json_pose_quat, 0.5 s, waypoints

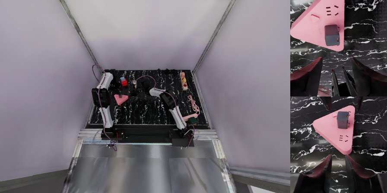R 371 167 83, -9 97 -24, 97 3 -24, 25. L 383 271 113, -7 3 -100, 99 -15 -7, 54. Camera -168 -2 964, 50 2 -86, 1 -100 -2
{"right": {"position": [0.371, 0.167, 0.083], "rotation": [0.504, -0.598, -0.513, -0.354], "gripper": 0.025}, "left": {"position": [0.383, 0.271, 0.113], "rotation": [0.035, -0.759, -0.649, 0.016], "gripper": 0.054}}

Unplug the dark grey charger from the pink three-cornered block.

{"right": {"position": [0.367, 0.190, 0.081], "rotation": [0.503, -0.560, -0.558, -0.349]}, "left": {"position": [0.372, 0.279, 0.109], "rotation": [0.068, -0.748, -0.659, 0.042]}}
